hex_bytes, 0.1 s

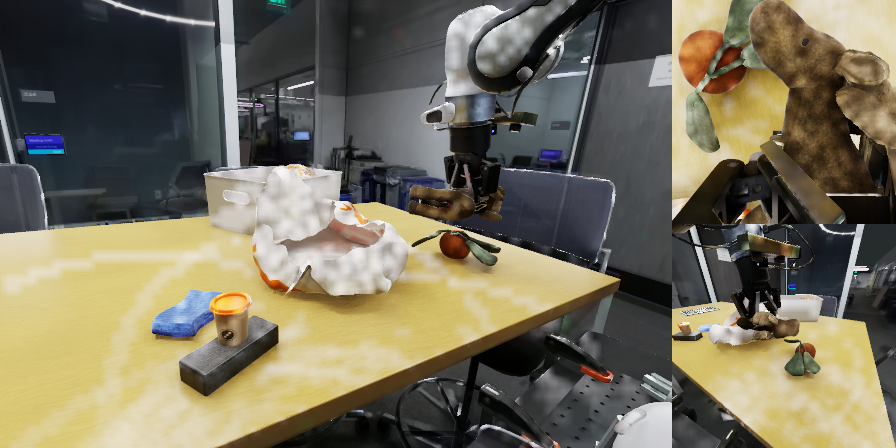R 283 133 678, 18 98 10, 28 5 -96, 55. Camera 296, 1 26 96, 100 -4 0

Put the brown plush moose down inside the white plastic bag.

7507F07D97EE801844CD6
